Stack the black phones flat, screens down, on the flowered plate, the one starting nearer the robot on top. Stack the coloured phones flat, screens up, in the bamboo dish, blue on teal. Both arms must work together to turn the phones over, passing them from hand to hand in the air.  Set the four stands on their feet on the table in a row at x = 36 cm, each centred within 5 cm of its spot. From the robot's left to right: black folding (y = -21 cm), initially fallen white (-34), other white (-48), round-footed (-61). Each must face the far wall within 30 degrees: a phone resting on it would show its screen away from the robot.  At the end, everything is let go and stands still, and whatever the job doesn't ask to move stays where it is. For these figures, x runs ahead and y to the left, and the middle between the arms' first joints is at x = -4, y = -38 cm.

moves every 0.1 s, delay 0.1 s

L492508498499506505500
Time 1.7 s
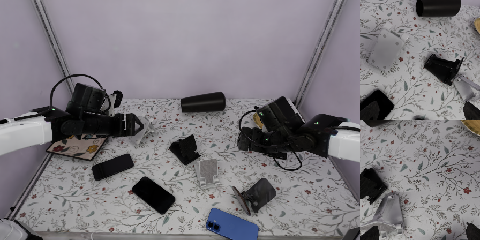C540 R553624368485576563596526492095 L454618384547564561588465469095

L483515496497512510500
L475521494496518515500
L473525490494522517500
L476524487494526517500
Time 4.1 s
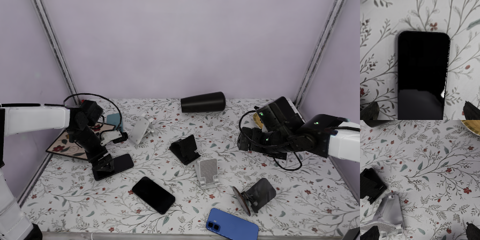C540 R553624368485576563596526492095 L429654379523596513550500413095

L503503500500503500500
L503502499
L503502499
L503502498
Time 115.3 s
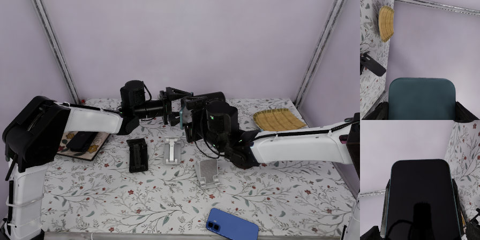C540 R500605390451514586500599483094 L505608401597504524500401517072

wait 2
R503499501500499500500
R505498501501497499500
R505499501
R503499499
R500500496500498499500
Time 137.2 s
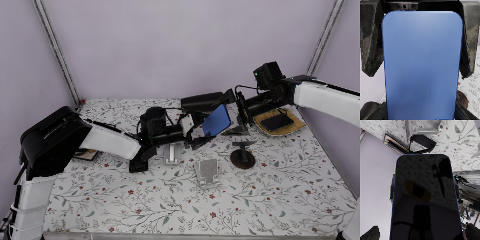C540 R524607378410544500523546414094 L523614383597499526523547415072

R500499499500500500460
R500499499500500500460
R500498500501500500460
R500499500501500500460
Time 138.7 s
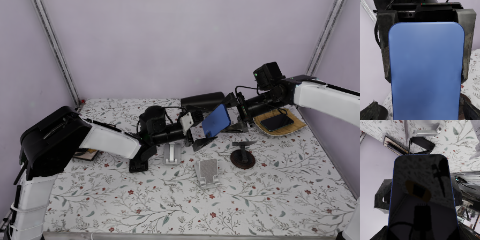C540 R525608378411546499524545414072 L522613383596498527525547415094

R539501520505503483490 L469504489493489500500
R543504526507504477490 L471497488491482497500
R544511524506504473490 L473493490489477495500
R544518521504503471490 L477495487487474495500
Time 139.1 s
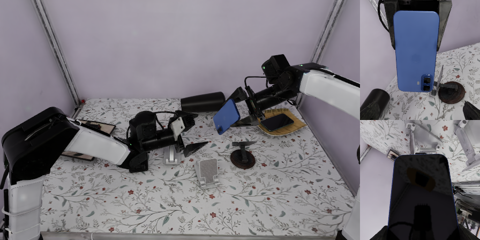C540 R536607386420559507527546415072 L513614380593501538534543416094

R545521521503504470490 L480499484485473495500
R547521523503504470490 L479502486484472495500
R548521524504505469490 L478506487483471496500
R548520525504505469490 L477512488482470497500
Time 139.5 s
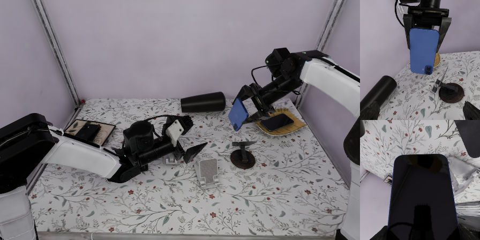C540 R547612393438577512534541415072 L509610372583501556553533422094

R548519526505505469490 L477516487481469498500
R548519527505505469490 L478518485481469498500
R550519528505505468490 L477521485481468499500
R551519529505505468490 L477522484481468500500
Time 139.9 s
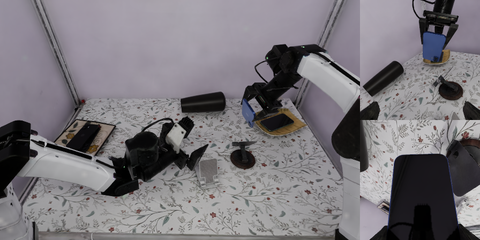C540 R558617401460590518540535415072 L507610366568507573571521433094

R551519530505506468490 L478520485481468500500
R552519529505506467490 L480515485483468499500
R552519529505506467490 L482509484484467497500
R552518529505506467490 L482511482485467498500
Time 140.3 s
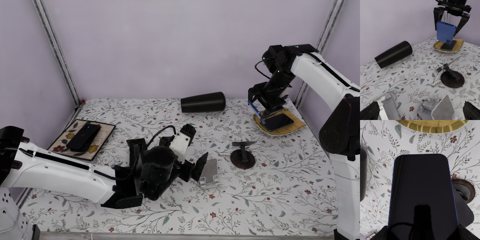C540 R568623409484596522544527415072 L505613359549519585586510449094

R553517530506507466490 L482516481485467499500
R553517530506507466490 L482525481485467502500
R554516530506507465490 L482536481485468505500
R553515532507507465490 L481543482486468508500
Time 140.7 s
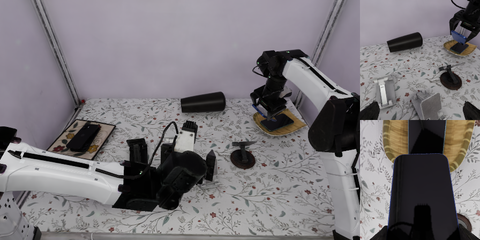C540 R579631416510596524546517413072 L506611352529530591596495471094

R552514534509507465490 L479543482487469509500
R551515533509507464490 L480541486488468509500
R550514533510507464490 L481539489488468509500
R547517531510507463490 L481536493492473509500
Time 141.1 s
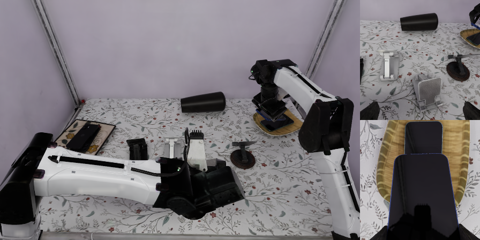C540 R589640424535590526546508412072 L509619348508543590599491495094

R542516528510507465490 L479534496494479510500
R534509521509506470490 L476529496496486511500
R527509513507505476490 L478523497498491511500
R522509506505504481490 L486518499499494509500
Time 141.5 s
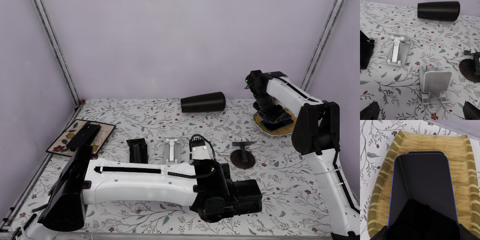C540 R596648430553579530544504410072 L507626347494549587599493511094

R517506503503503484490 L491515501500496508500
R514503503503502486490 L493518501500496509500
R513499504504502487490 L493519502500496509500
R512499503504502488490 L493517501500497509500
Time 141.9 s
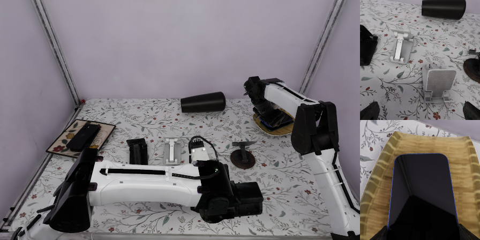C540 R597652431556577530543503410072 L508627347492550586599492514094

R512501500502502488490 L491516501500497509500
R511499501502502488490 L490513500500498509500
R511499501502502488490 L491512501501498508500
R511502500502502488490 L491512501501498509500
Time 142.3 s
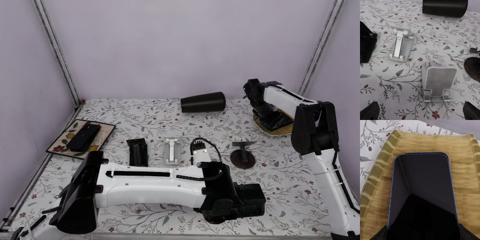C540 R598654431557576531543504410072 L508628347491551586599492515094

R511505499501502488490 L491513501501498509500
R511505498501502488490 L491513501501498509500
R509503498500501490490 L491513501501499509500
R509502497499501491490 L490511501501499509500
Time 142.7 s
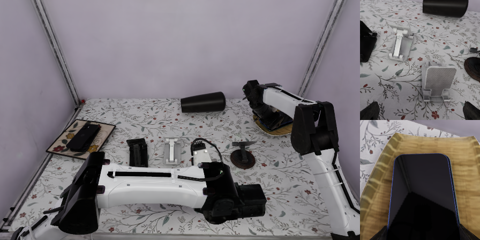C540 R599655432560573532542504410072 L509629347490551586599492515094

R508501496499501492490 L491511501501499509500
R507501496498501492490 L491511501501499509500
R507501496498501492490 L491511501501499509500
R507501496498501493490 L491510501501499508500
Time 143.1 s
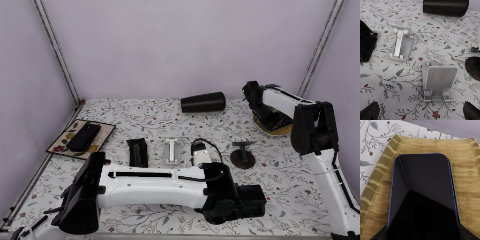C540 R599655432561573532542504410072 L508630347489551586599495516094

R507501496498501493490 L493506501501499506500
R506500496498501494490 L495500501501499503500
R506500496499501495490 L497498501
R504500497499501497490 L499497501
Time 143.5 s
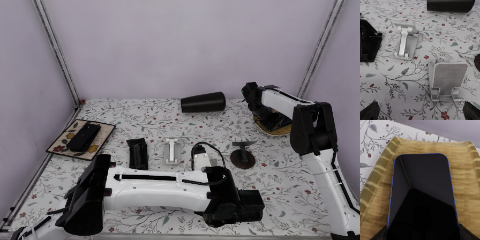C540 R600655432564570531542502409072 L506632347486550585599500516094

R502499498 L501497501
L501497501
L502498501
hold
